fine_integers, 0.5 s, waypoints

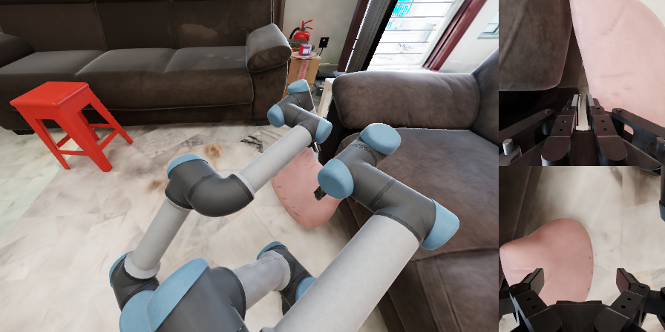R 287 -349 368, 18 4 -98, -38 92 -3, 85. L 543 -397 343, -22 -41 -88, -16 91 -38, 10. Camera -70 -55 914, 68 -4 -74, -7 -100 -1
28692,-34938,36848,-5830,28930,74,8497,54336,-39743,34284,1700,-28222,6003,957

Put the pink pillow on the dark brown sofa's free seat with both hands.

28693,-34937,36858,-5811,28925,76,8498,54889,-41340,32212,1407,-28465,5762,372
